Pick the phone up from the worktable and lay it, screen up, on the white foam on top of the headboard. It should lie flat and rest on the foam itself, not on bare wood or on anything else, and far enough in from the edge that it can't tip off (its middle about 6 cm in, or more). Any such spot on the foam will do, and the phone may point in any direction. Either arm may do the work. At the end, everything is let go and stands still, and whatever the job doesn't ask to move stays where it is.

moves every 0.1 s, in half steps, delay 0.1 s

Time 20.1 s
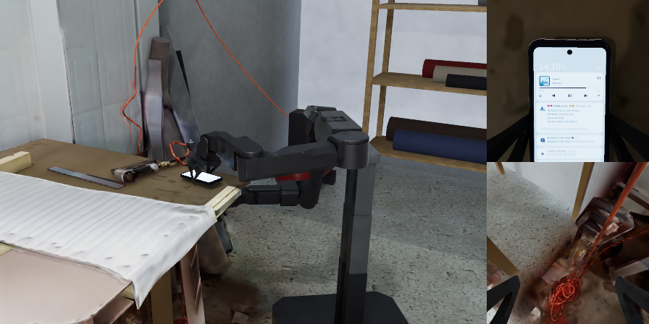C520 R454756782416554498489487599099e570732802 L456683731474594522565500576082e507634653

L484366482507500509490
L486414482505498507490
L484444484507494507490e512464485
L487460486507494505490e510474487
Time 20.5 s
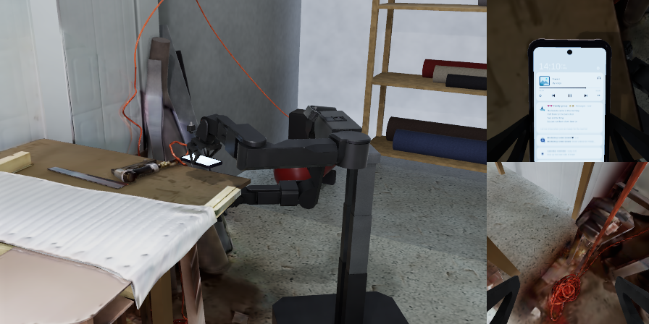C520 R454756782416554498489487599099e570732802 L456671731473593525567499574082e508627652

L487460486503496506490
L487462486503496506490
L489462487504496504490
L491470491
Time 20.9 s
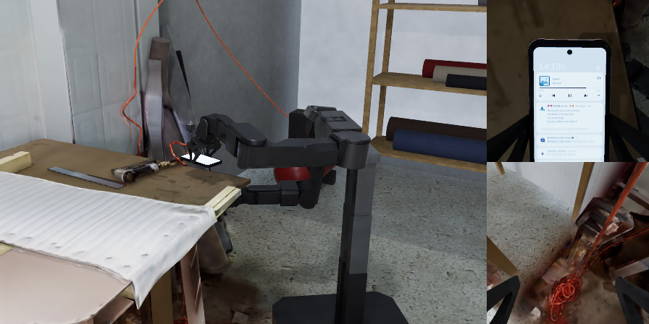C520 R454756782416554498489487599099e570732802 L455669730472593524566500575082e509625651

L494480497
L498490500
L500494500
L500494500
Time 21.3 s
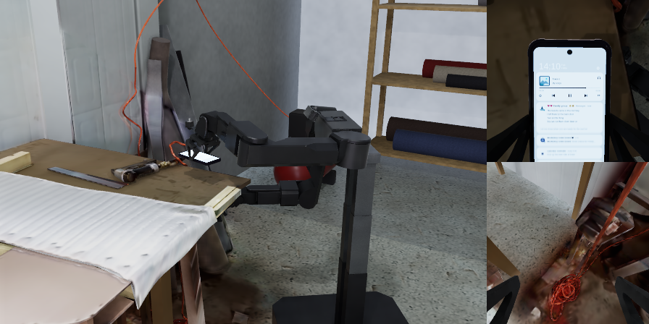C520 R454756782416554498489487599099e570732802 L454667729471592525566500576082e509624651

L500496500
hold
hold
hold
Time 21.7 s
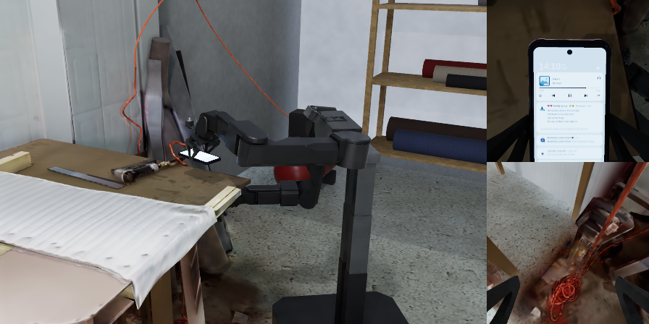C520 R454756782416554498489487599099e570732802 L454666729471592525565500576082e510624649

hold
L494498469500496502490
L487498440500490502490
L490498447498492502490
L495498453498496502490e517480472
L496500451498498502490e520478470
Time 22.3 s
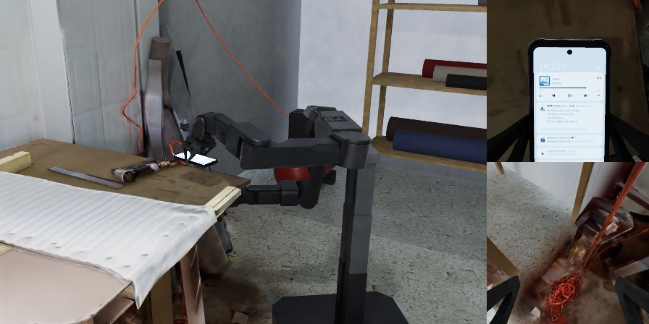C520 R454756782416554498489487599099e570732802 L451665718469592525560499580082e513623642

L492502427494494501490
L489510420496492500490
L490514428496494500490
L490512430496492500490
